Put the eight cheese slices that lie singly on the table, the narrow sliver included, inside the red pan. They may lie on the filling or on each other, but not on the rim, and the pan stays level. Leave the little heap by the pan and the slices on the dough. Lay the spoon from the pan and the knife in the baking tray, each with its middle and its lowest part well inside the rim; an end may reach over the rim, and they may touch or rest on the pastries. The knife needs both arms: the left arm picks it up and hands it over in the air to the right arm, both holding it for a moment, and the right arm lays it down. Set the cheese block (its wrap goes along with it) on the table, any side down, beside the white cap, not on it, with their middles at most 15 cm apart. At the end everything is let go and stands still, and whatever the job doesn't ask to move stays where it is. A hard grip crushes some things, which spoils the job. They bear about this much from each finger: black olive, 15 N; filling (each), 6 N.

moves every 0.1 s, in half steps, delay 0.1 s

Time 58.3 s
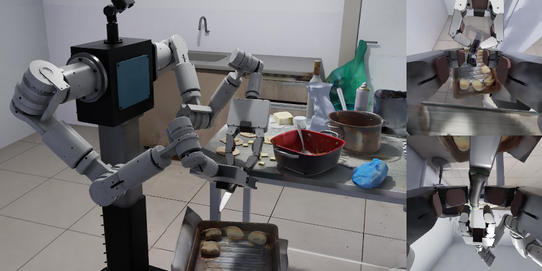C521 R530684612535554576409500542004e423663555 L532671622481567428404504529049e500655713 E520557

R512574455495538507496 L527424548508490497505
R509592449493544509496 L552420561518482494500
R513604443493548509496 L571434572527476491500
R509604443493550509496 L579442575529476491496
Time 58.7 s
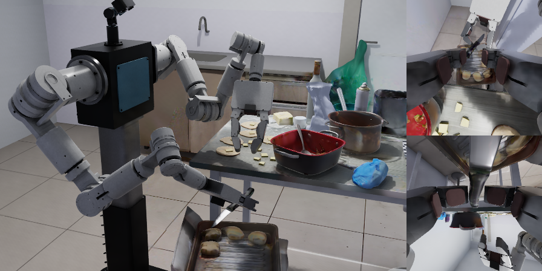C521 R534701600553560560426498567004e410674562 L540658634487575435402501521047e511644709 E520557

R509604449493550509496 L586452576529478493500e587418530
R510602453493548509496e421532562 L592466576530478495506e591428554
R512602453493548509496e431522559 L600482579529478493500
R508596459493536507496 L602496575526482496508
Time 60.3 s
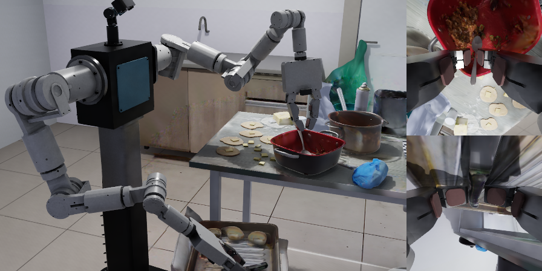C521 R538751574570570517475501597004e382685576 L604657683512598485402509483033e546605735 E520557

R501500506
hold
L500502500500500500509
hold
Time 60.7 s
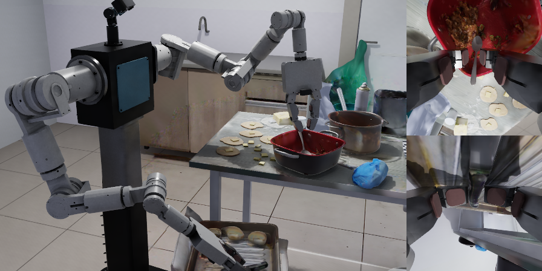C521 R538751574570569517475501597004e382685576 L604657683512598485402509483039e546605735 E520557

hold
L500500500500500500508
hold
hold
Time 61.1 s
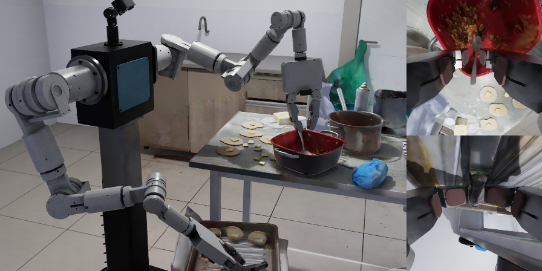C521 R538751574570569518475501597004e382685575 L604657683512598485402509483033e546605735 E520557

L500502500500500500508
hold
hold
L500500500500500500508
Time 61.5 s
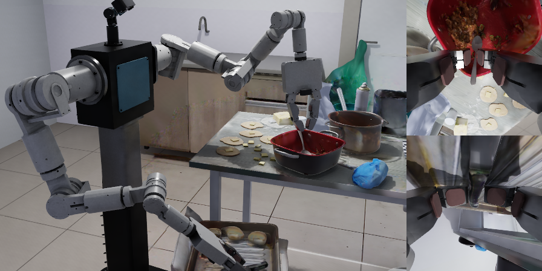C521 R538751574570569518475501597004e382685575 L604657683512598485402509483033e546605735 E520557

hold
hold
L500502500500500500508
hold
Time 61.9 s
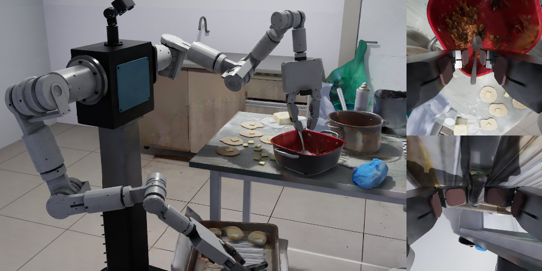C521 R538751574570569518475501597004e382685575 L604657683512598485402509483039e546605735 E520557

hold
L500500500500500500509
hold
hold
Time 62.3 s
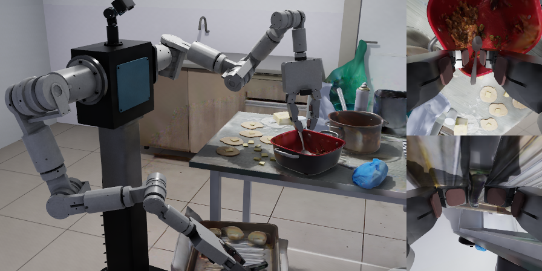C521 R538751574570569518475501597004e382685575 L604657683512598485402509483032e546605735 E520557

L500502500500500500508
hold
hold
L500500500500500500511
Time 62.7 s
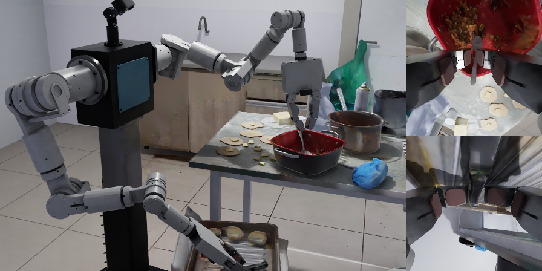C521 R538751574570569518475501597004e382685575 L604657683512598485402509483032e546605735 E520557

hold
hold
L500502500500500500510
hold
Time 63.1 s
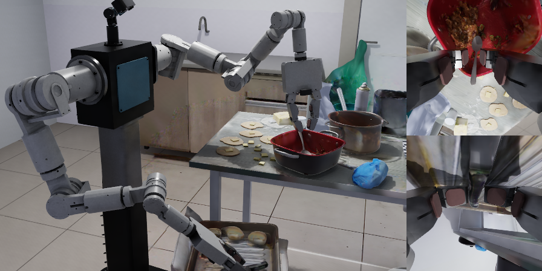C521 R538751574570569518475501597004e382685575 L604657683512598485402509483039e546605735 E520557

hold
L500500500500500500511
hold
hold
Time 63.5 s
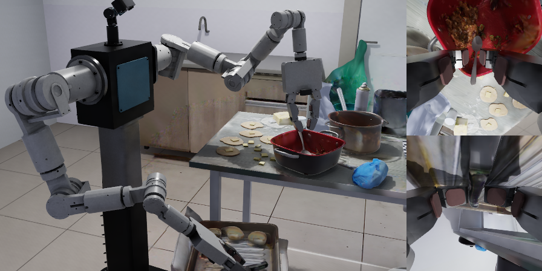C521 R538751574570569518475501597004e382685575 L604657683512598485402509483032e546605735 E520557

L500502500500500500511
hold
hold
L500502500500500500511
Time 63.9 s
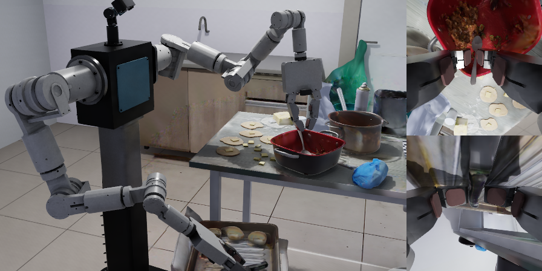C521 R538751574570569518475501597004e382685575 L604657683512598485402509483033e546605735 E520557

hold
hold
L500500500500500500511
hold
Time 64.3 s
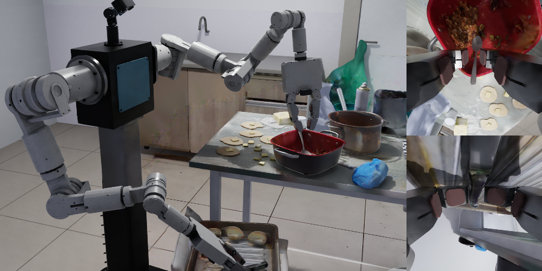C521 R538751574570569518475501597004e382685575 L604657683512598485402509483038e546605735 E520557

hold
L500502500500500500511
hold
hold
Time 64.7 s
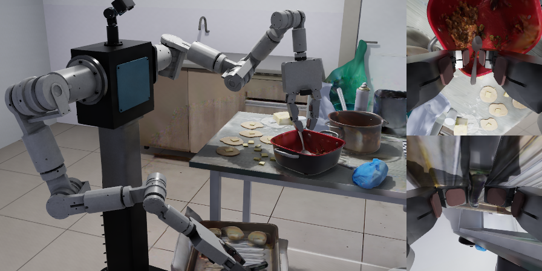C521 R538751574570569518475501597004e382685575 L604657683512598485402509483032e546605735 E520557

L500502500500500500511
L500502500
hold
L500500500500500500509
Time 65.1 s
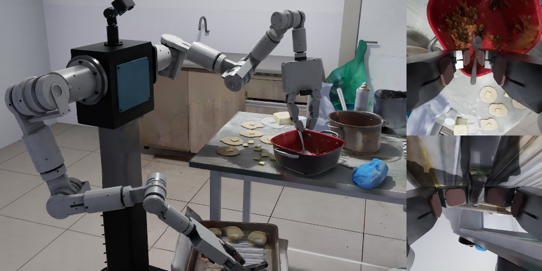C521 R538751574570569518475501597004e382685575 L604657683512598485402509483035e546605735 E520557

hold
hold
L500502500500500500508
hold
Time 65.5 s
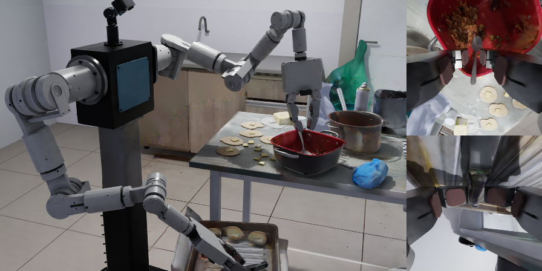C521 R538751574570569518475501597004e382685575 L604657683512598485402509483036e546605735 E520557

L500500500500500500505
L500500500500500500506
hold
L500502500500500500505
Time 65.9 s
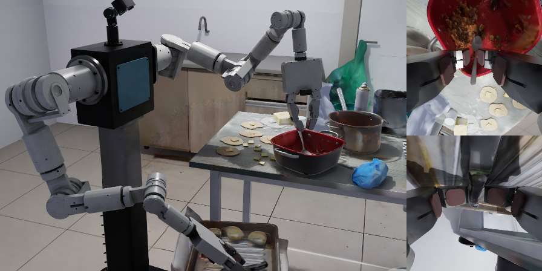C521 R538751574570569518475501597004e382685575 L604657683512598485402509483033e546605735 E520557

L500502500500500500505
hold
L500500500500500500505
L500500500500500500507
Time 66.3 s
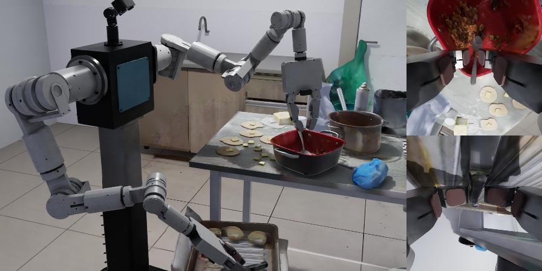C521 R538751574570569518475501597004e382685575 L604657683512598485402509483036e546605735 E520557

hold
L500502500500500500506
L500502500500500500505
hold
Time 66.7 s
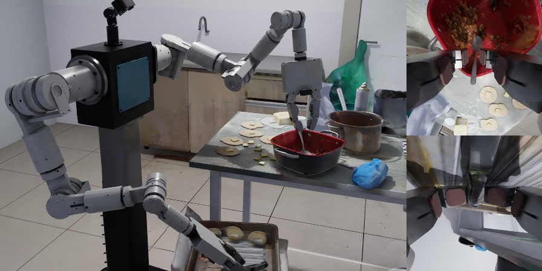C521 R538751574570569518475501597004e382685575 L604657683512598485402509483035e546605735 E520557

L500500500500500500506
hold
hold
L500502500500500500508
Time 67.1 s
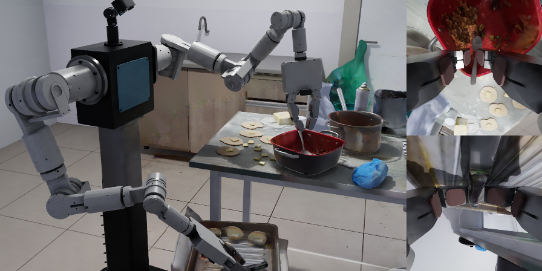C521 R538751574570569518475501597004e382685575 L604657683512598485402509483028e546605735 E520557

hold
hold
L500500500500500500507
hold
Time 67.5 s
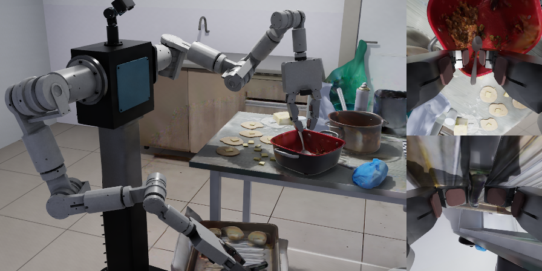C521 R538751574570569518475501597004e382685575 L604657683512598485402509483038e546605735 E520557

hold
L500502500500500500507
hold
hold
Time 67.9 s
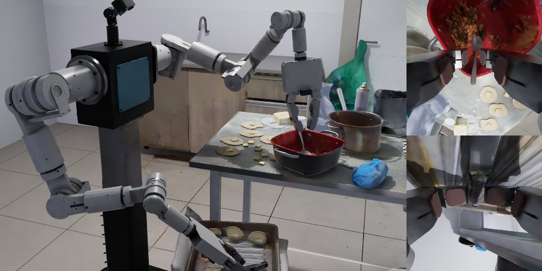C521 R538751574570569518475501597004e382685575 L604657683512598485402509483035e546605735 E520557

L500500502500500500506
L500500500
L500502500
L498502500500500500506
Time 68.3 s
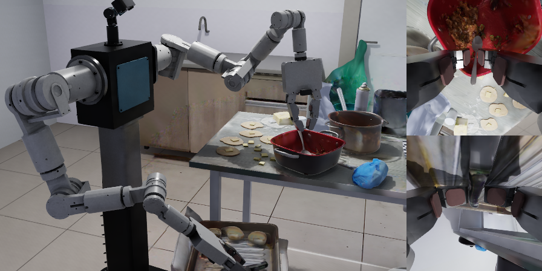C521 R538751574570569518475501597004e382685575 L604657683512598485402509482033e546606735 E520557

L500500500500500500505
hold
L500500500500500500507
hold
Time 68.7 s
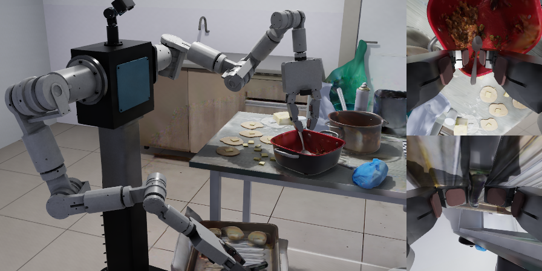C521 R538751574570569518475501597004e382685575 L604657683512598485402509483038e546606735 E520557

hold
L500502500500500500507
L500502500500500500505
hold
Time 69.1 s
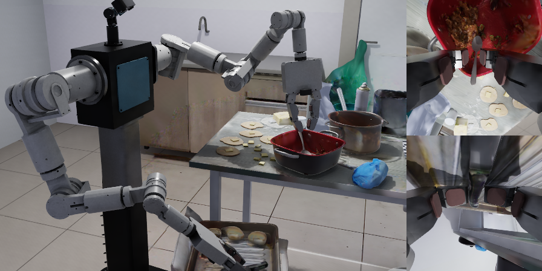C521 R538751574570569518475501597004e382685575 L604657683512598485402509483034e546606735 E520557

L500500500500500500506
hold
hold
L500502500500500500507
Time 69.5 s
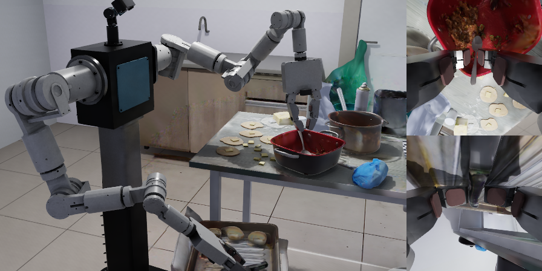C521 R538751574570569518475501597004e382685575 L604657683512598485402509483033e546606735 E520557

L500502500500500500505
hold
L500500500500500500508
hold
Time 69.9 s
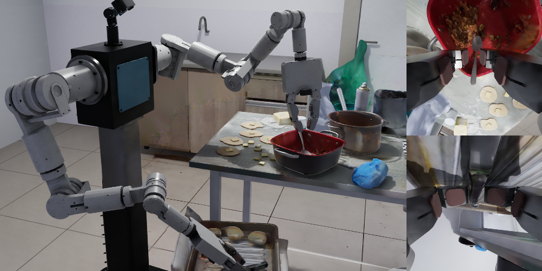C521 R538751574570569518475501597004e382685575 L604657683512598485402509483039e546606735 E520557

hold
L500502500500500500509
hold
hold
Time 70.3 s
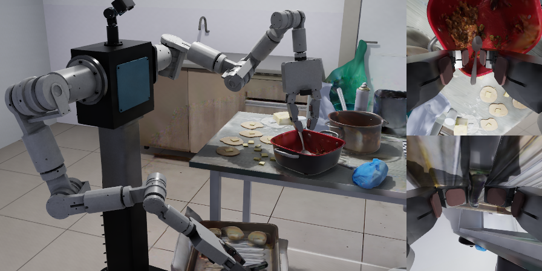C521 R538751574570569518475501597004e382685575 L604657683512598485402509483033e546606735 E520557

L500500500500500500508
hold
hold
L500502500500500500508
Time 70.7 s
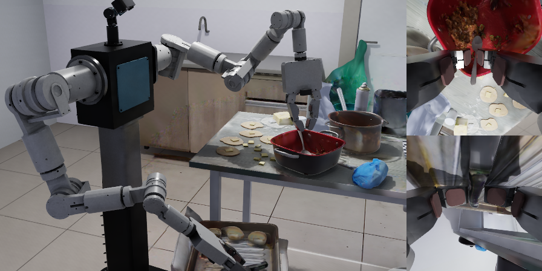C521 R538751574570569518475501597004e382685575 L604657683512598485402509483033e546606735 E520557

hold
hold
L500500500500500500509
hold
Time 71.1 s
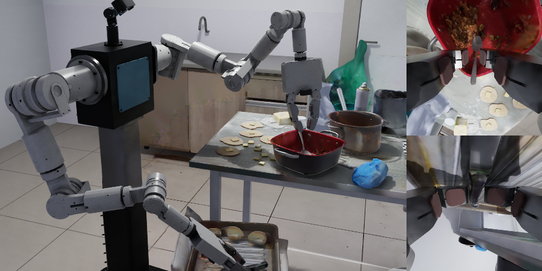C521 R538751574570569518475501597004e382685575 L604657683512598485402509483039e546606735 E520557

hold
L500502500500500500509
hold
hold
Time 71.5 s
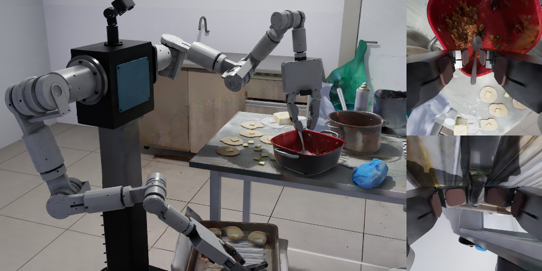C521 R538751574570569518475501597004e382685575 L604657683512598485402509483032e546606735 E520557

L500502500500500500509
hold
hold
L500500500500500500507
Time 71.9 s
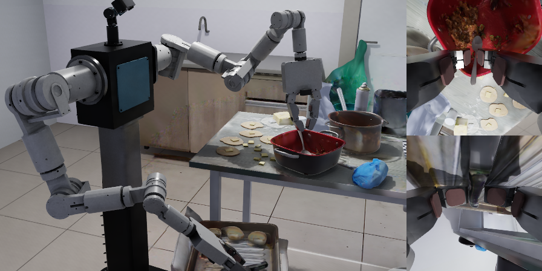C521 R538751574570569518475501597004e382685575 L604657683512598485402509483033e546606735 E520557

hold
hold
L500502500500500500509
hold
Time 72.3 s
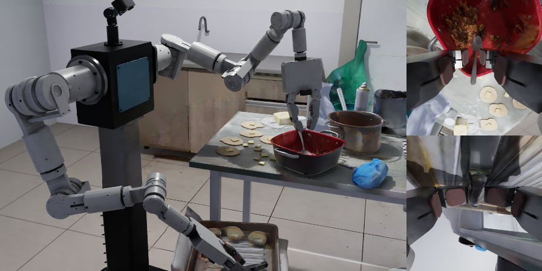C521 R538751574570569518475501597004e382685575 L604657683512598485402509483039e546606735 E520557

hold
L500500500500500500510
hold
hold
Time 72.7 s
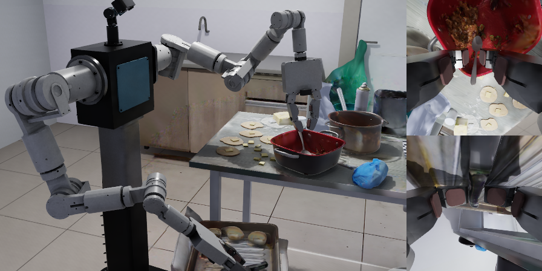C521 R538751574570569518475501597004e382685575 L604657683512598485402509483032e546606735 E520557

L500502500500500500511
hold
hold
L500500500500500500510
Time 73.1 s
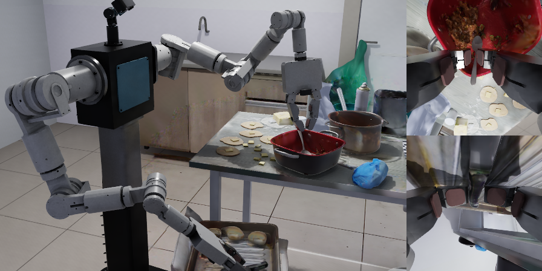C521 R538751574570569518475501597004e382685575 L604657683512598485402509483033e546606735 E520557

hold
hold
L500502500500500500511
hold
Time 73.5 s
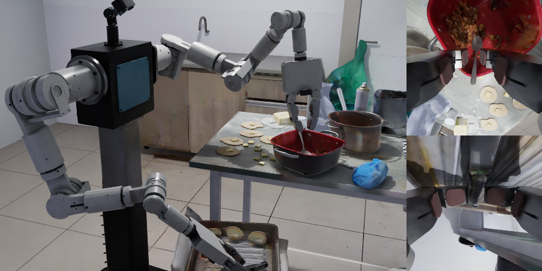C521 R538751574570569518475501597004e382685575 L604657683512598485402509483039e546606735 E520557

hold
L500500500500500500511
hold
hold
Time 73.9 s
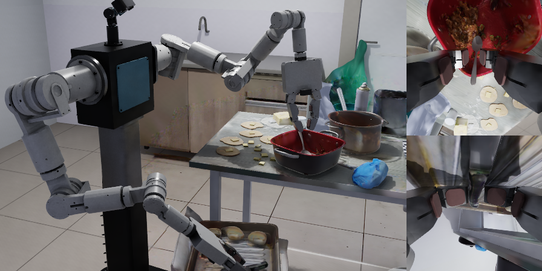C521 R538751574570569518475501597004e382685575 L604657683512598485402509483032e546606735 E520557

L500502500500500500511
hold
hold
L500500500500500500511
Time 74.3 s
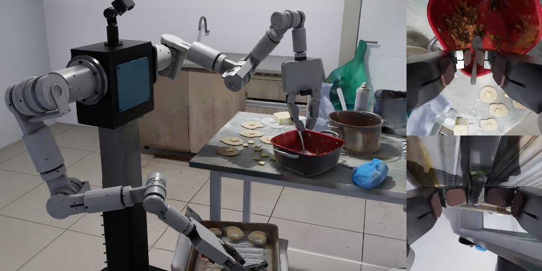C521 R538751574570569518475501597004e382685575 L604657683512598485402509483033e546606735 E520557

hold
L500500500500500500505
L500502500500500500511
hold
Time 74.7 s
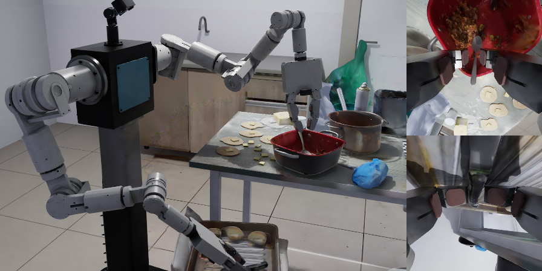C521 R538751574570569518475501597004e382685575 L604657683512598485402509483038e546606735 E520557

hold
L500500500500500500510
hold
hold
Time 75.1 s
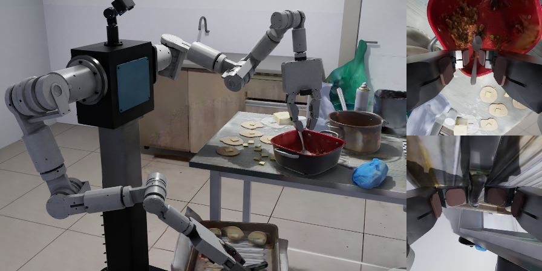C521 R538751574570569518475501597004e382685575 L604657683512598485402509483033e546606735 E520557

L500502500500500500510
hold
hold
R496496498500500500514 L500510502506500501507
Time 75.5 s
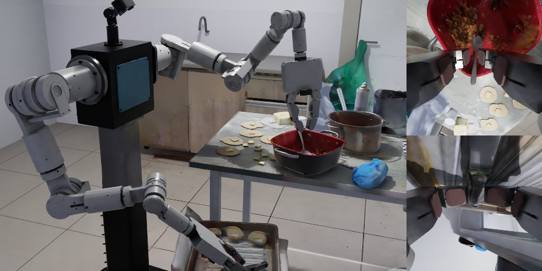C521 R538751574570569518475501597004e382685575 L604657683512598485402509483036e546605735 E520557

R490490497500500500508 L500520504513500505500
R483484496500500500526 L501538506519500508500
R477480494500500502516 L503548506525502510506
R473476493500500502532 L500546504519502506500
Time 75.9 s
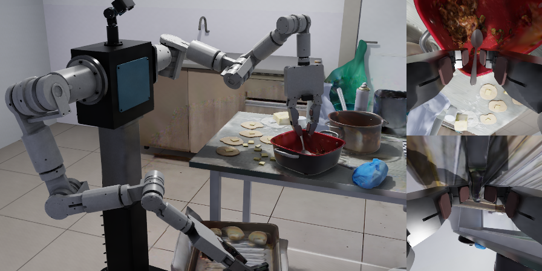C521 R537748574570569518474501597029e381685575 L604664685507600495402506483035e545601732 E520557

R475474492500500500526 L498536500508500503500
R479476494500502498508 L498536500502500500507
R485476493 L500538500
R481454490500500502500e496500480 L500536500500500500486
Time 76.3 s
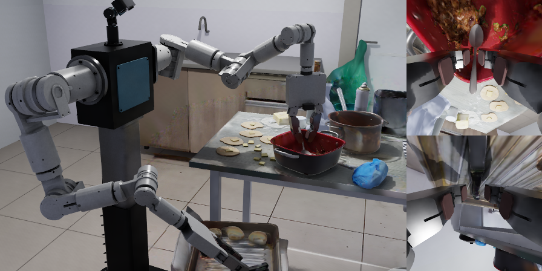C521 R532743573570569518475501597053e377685575 L604670684506600501401506485032e543599728 E520557

R476432480e503498472 L500530502500498502489
R476414460500496502500 L500516502
R477408448504494504500 L498506500500500500508
R472404436505494506505
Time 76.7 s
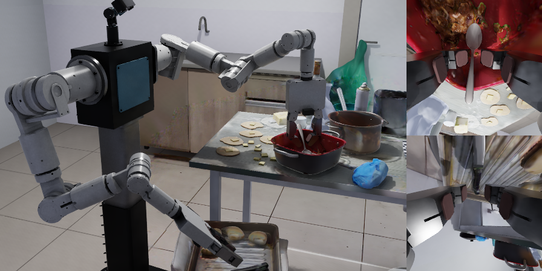C521 R525729568567571520473498596056e379684567 L604676684505600501401505485018e543603728 E520557

R466404439503496506500e550480439
R461412448502496504500e542482454
R458420462504496504505
R464446477
